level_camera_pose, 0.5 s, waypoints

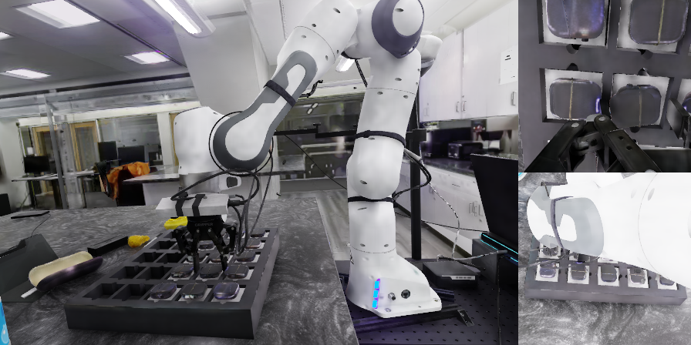R -132 282 603, 1 100 0, -99 1 11, 56. Camera 349, -1 13 99, 100 8 0
R467570401501600500401501511056

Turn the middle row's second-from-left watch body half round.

R467570401501600500401501511032
